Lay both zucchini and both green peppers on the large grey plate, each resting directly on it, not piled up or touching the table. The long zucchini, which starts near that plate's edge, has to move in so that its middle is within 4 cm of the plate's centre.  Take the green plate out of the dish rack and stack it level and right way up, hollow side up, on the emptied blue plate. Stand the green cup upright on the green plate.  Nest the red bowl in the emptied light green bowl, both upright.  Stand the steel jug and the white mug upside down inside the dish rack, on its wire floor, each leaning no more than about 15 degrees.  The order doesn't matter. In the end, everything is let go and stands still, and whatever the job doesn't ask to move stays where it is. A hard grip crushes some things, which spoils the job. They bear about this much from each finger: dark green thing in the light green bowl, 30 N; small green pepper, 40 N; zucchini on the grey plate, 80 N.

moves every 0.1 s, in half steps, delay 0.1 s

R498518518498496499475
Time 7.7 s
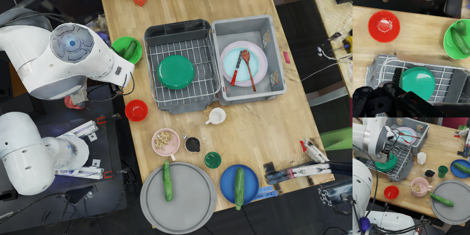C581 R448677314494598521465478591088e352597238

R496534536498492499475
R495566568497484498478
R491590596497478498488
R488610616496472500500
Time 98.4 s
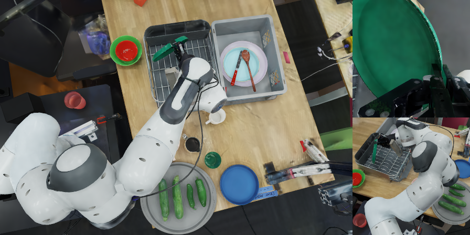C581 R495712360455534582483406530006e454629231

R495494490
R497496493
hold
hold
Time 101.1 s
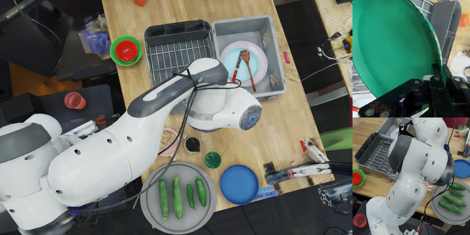C581 R522696317475579555464439571006e433605238

R586510323429512474493
R587512325429512474493
R589514327432514473493
R590520328434514473493
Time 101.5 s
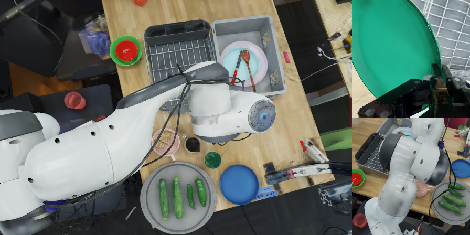C581 R535696291490596526461473588006e430602242

R596526331436514471493
R598546335438514470493
R598562342441512470493
R596594357446510473493e557540503
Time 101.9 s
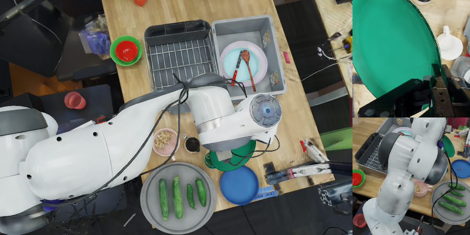C581 R548697264505600493465508593006e432603243

R592622369452510474493e571554500
R582652393459508479493
R573674411465506480493
R565690428470504483493
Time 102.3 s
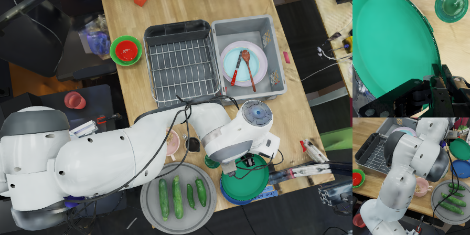C581 R558710246514595472471531590006e438608244

R560698436475502484493
R554696449478500486493
R549694456480500487493
R539664475488500490494
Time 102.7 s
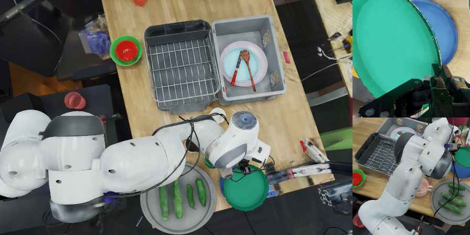C581 R565738234520588457476547585006e450621244

R531638492494498491493
R522592502497498493494
R517560506499496494494e523540508
R512540508
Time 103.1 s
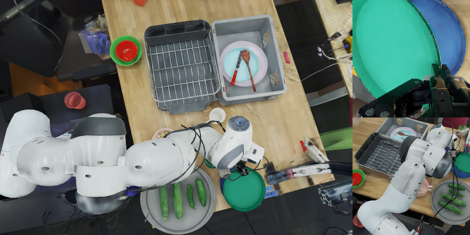C581 R568751231521586454477550583006e457630245

R506534509
R501536510
R497540508
R497538505
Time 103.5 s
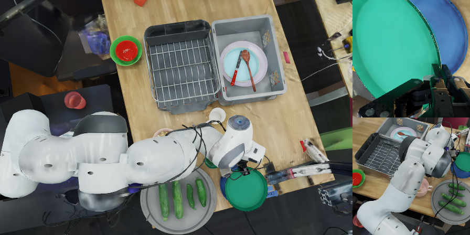C581 R569752232523586454477551583006e457631246

R496528502
R499514502
hold
R503494499
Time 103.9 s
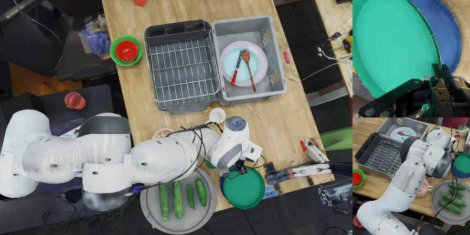C581 R568756233523586454477550583006e458633246

R503492499
R500494500
R498496499
hold
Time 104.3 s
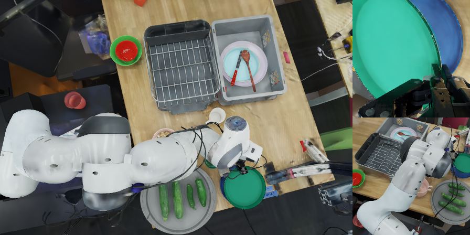C581 R569755233524586454477551583006e459633245

hold
R496498500
hold
R496498500
R496518502
R495540504502502501494
R494554506
R496564507504502500494
R501550506
R508534503
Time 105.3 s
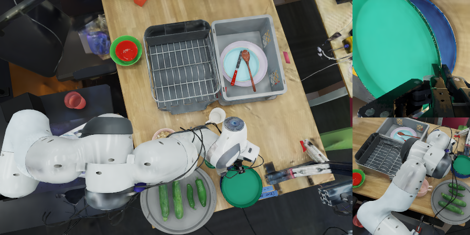C581 R567761233522586455477550584006e459635245

R513518499
R513510499
R513510499
R511510498
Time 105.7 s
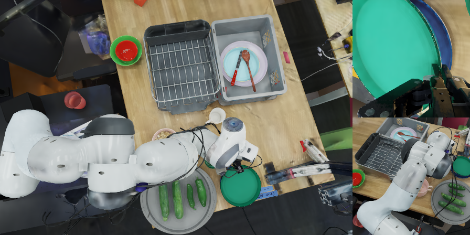C581 R567763233522587455477549584006e460637245

R508522498
R506534499
R504536500
R503534502
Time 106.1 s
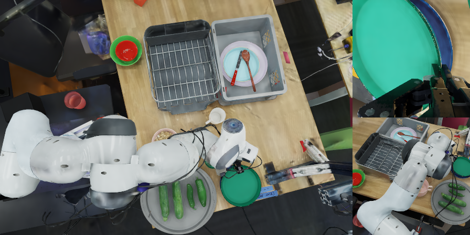C581 R568766233523587456477549584006e461639245

R505524503
R505518503
R505510503
R503504502
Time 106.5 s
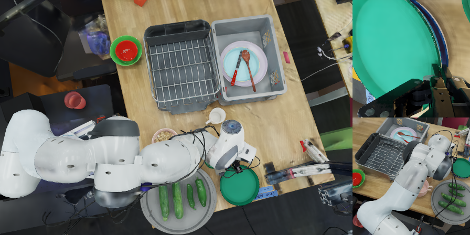C581 R568770233523587456477548585006e462641245

R503500502498500499520
R503498502498500499520
R503498502498500499519
R501500503498500499510
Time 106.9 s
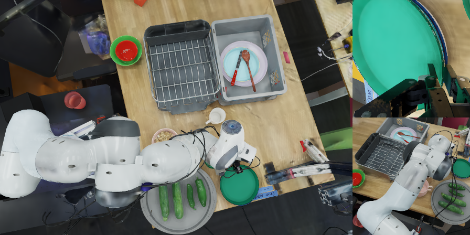C581 R568770233523587456477548585025e462642245

hold
hold
hold
hold
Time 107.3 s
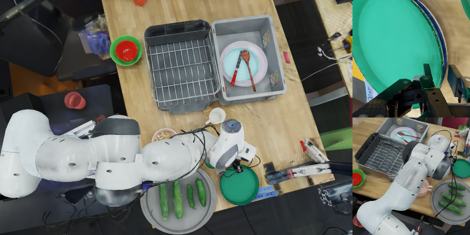C581 R569770233523587456478549584026e462642246

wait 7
R495484508
R490470515
R487460520
R483452523
R479458518
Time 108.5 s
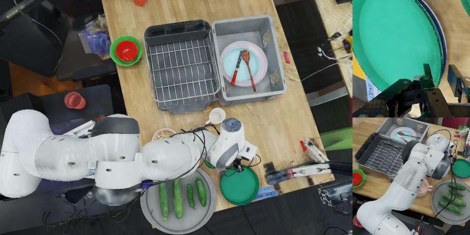C581 R570768235525586456478549584026e462641246

R475470513
R460478500500504504474
R447484490500504504474
R446490487500502504476
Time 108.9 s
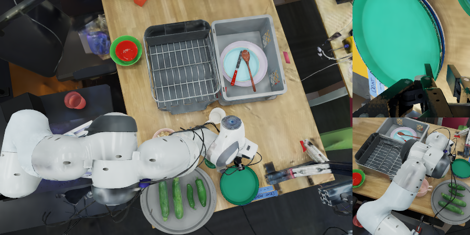C581 R568766236525586456478549584013e461638247

R453494484500502504486
R465492487
R475490491
R480486494
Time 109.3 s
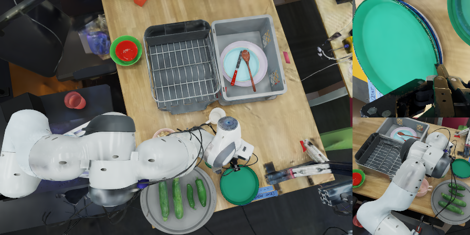C581 R565767235523586455478550584000e460637247

R482486495
R483496494
R486508491
R493518493
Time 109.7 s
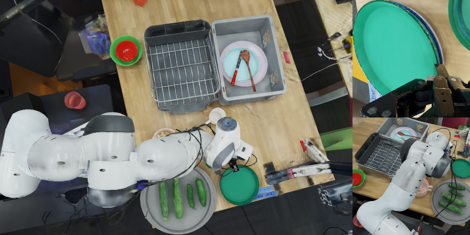C581 R563766234523586455478549584000e460636246

R497524493
R500520496
R501518498
R503516499
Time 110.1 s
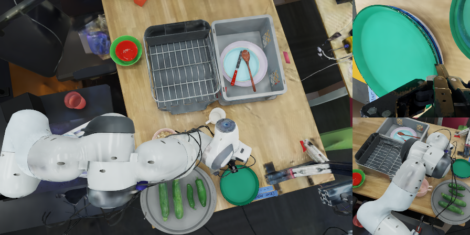C581 R562768233523586455478549584000e460636246

R504512500
R502494504
R500478507
R498466511
R496456514
R492462512
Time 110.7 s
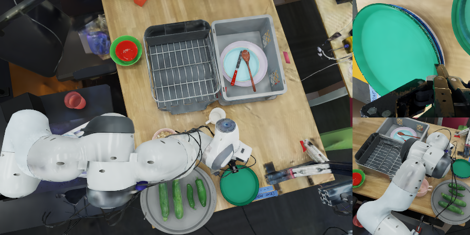C581 R563766233524586455478550584000e460636246

R488474511
R486486508
R487492506
R487494506
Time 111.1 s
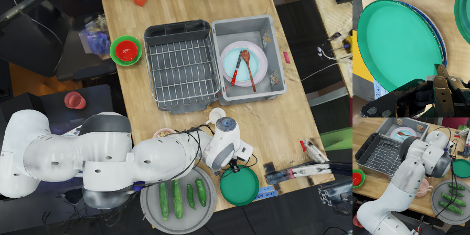C581 R563763234525586455478550584000e459633246

R490494505
R490494505
R492494502
R493496500
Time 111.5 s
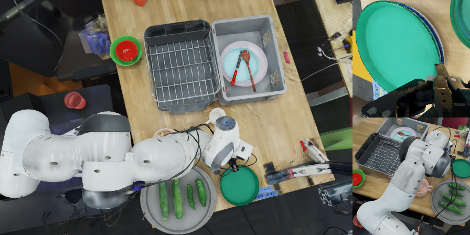C581 R563762235524586456478549584000e458633246

R496498500
hold
hold
hold
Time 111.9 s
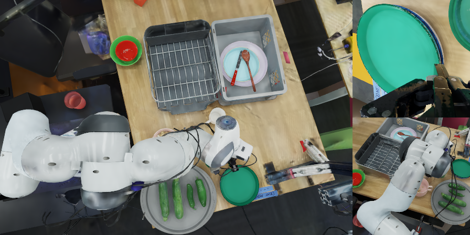C581 R562762235523587455478549584000e458632246

hold
hold
R494486506504502500500
R486470510506504502500
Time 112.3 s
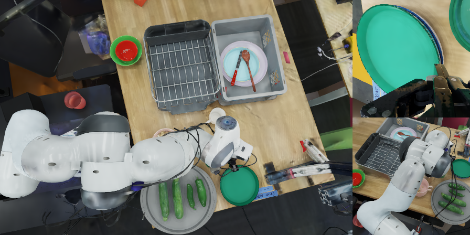C581 R562762235522587456478549585000e457631246

R469444516518512505540
R452424517528518508540
R433402516541526514540
R418388514549532517540
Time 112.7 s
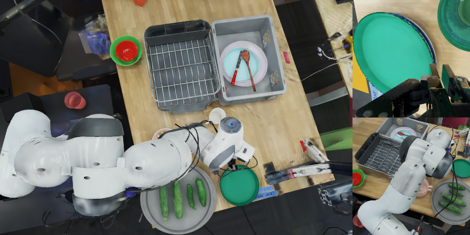C581 R557754239515593467484536592021e453625242

R413394514551534516540
R414406512550532515540
R428442509540526511540
R441472507530522509539
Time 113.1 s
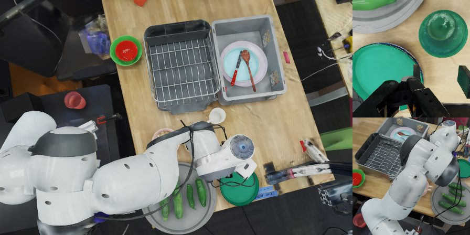C581 R546738241503600492499508600058e443614235

R462506504517514506530
R479528503510510504520
R493526500504506500511
R506518499504504498500
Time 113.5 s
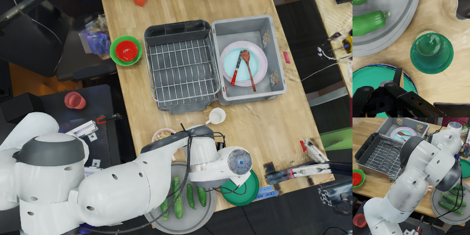C581 R540739242498600499503501600087e440611232

R514510497502504497500
R518508495503504495500
R518508495502504494500
R518508495502504494500
R517508496502504494500
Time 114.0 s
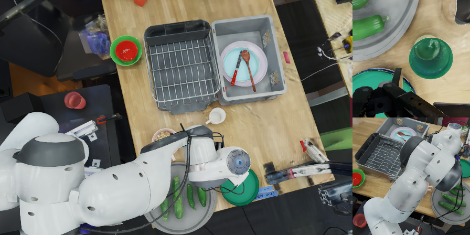C581 R539740242498600500504500600088e440612232

R514506497
R511504498
R507502497
R506500499
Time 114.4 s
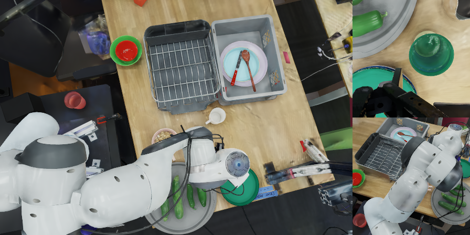C581 R540741242500600501504499600088e440612231

R504498498
R504498498
R504498498
hold
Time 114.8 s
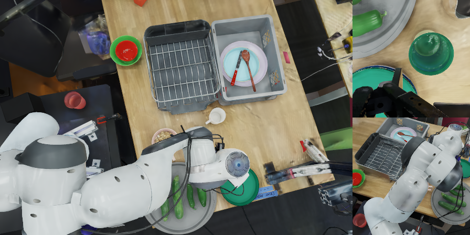C581 R541741242500600501505499600088e440612231

hold
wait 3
R500530500
R499560502
R499576502
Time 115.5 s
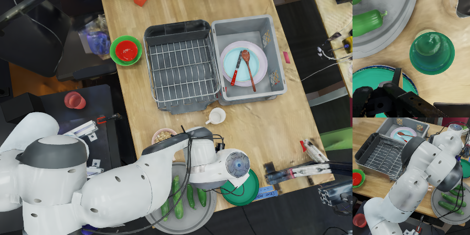C581 R541743242500600500506500600088e442614231

R502582501
R504556500
R507530500
R510508499
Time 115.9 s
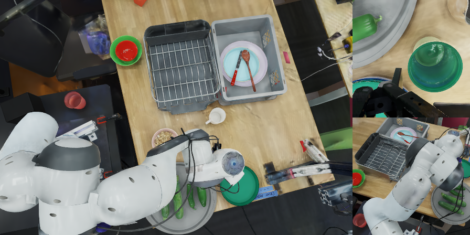C581 R540754242499600501506499600088e445618230

R508496498
R506496499
hold
R498526499
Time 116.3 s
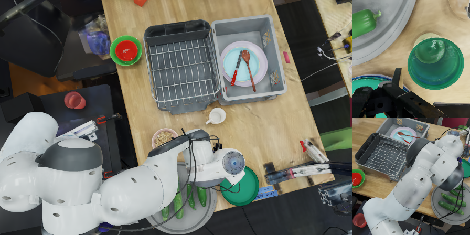C581 R541753242500600500506500600088e446619230

R497550498
R496562500
R496564502
R501552503
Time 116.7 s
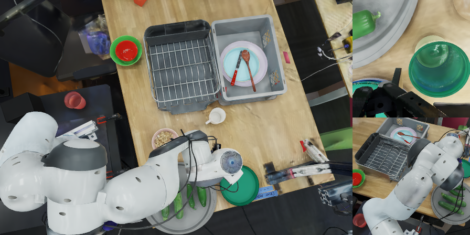C581 R540760241500600500505500600088e448621230

R503536502
R506520502
R506510502
R504504500
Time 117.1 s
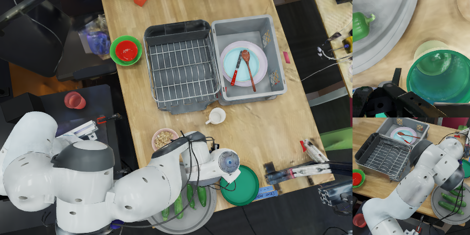C581 R540764242500600500505500600088e450624229

hold
R500502500502500501460
R500504500502500501460
R500504500502500501460
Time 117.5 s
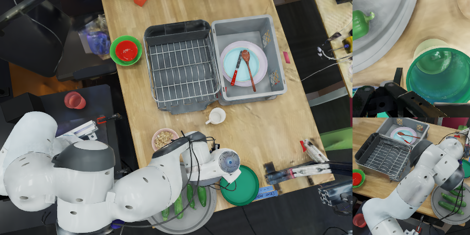C581 R541764242500600500505500600077e450625229

R497500501501500503460
R497500501501500503460
R497500501501500503460
hold
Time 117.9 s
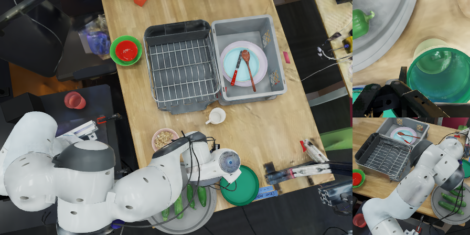C581 R541764242501600500505500600076e450625229

hold
R496500500
R496500500
R496470500
R494440501
R496422502
R492408505
R486426503e465450514
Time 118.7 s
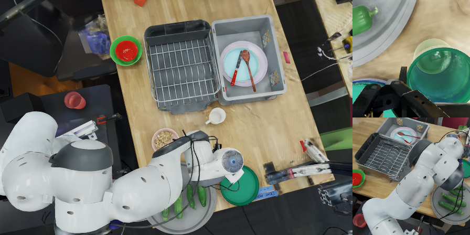C581 R543759241500600499506501600076e449623230

R482450503e472462511
R479472503
R475486506
R475490506
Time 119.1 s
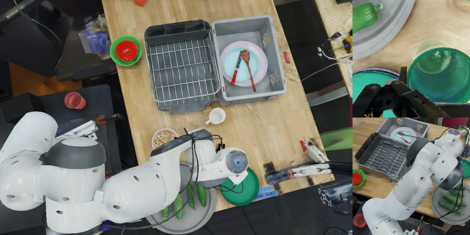C581 R544753241501600499507501600076e447620231

R475488506
R480486502
R485486498
R490490496
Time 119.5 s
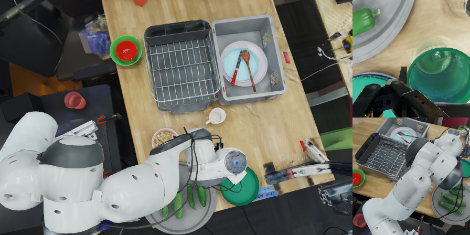C581 R542752242499600500506500600076e446619231

R493496496
R498502496
R501504498
R503504499
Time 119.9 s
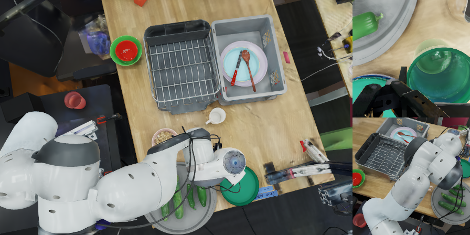C581 R540751242499600500505500600076e445617232

R504504500
R504502500
R506502502
R506502502
R506502502
R506502502
R506502502
R523496486501502498490
R543488470
R574480443501508498490
R598478420500512500490
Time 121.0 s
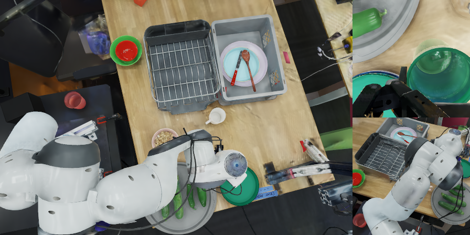C581 R544749238500600500507500600076e446619230

R618490404502514501490
R632504397501514503490
R628530403501514503490
R624548413502512501490
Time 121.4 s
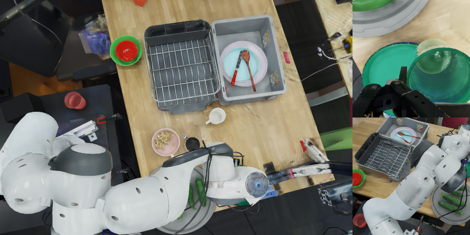C581 R559745223501600499514501599076e451628227

R600570436502510501490
R582582457501506503490
R556576479
R540562492
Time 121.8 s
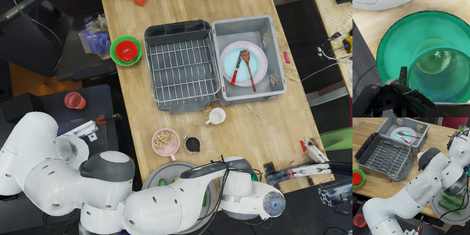C581 R569755214500600501517499598076e458642224

R528544497
R521528497
R515514495
R510508495
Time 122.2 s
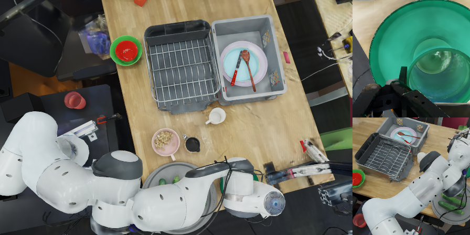C581 R572760214500600502518498598076e461650225

R508508495
R508506495
R507506497
R507506497
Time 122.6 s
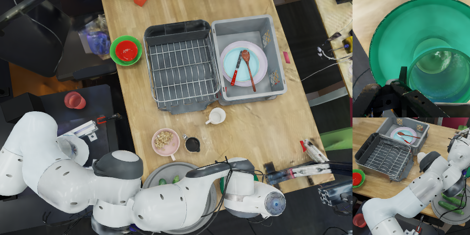C581 R572760214500600502518498598076e461651225

R506506499497502501514
R504506498497502501512
R502506497498502499512
R501504498500502500507
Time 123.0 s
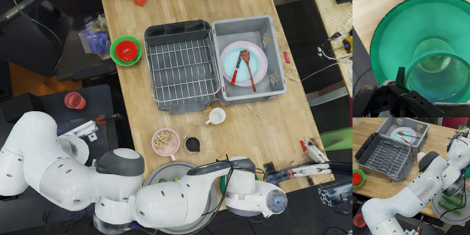C581 R573761214499600500517500599088e462652226

hold
hold
hold
hold
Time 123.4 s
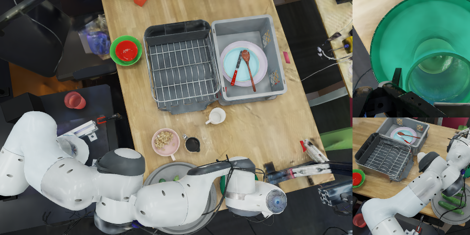C581 R573761213500600500518500598088e462652226

hold
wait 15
R494472501
R493446503
R476420516499502494500
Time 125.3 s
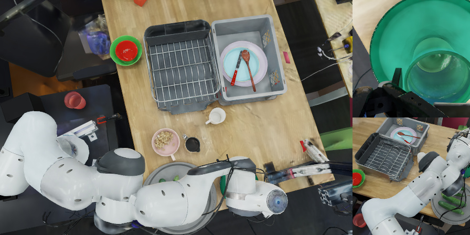C581 R574758214500600500518500598088e461649226

R458408528498502492500
R426420553498502485500
R430448543497502486500
R403464557495502482500
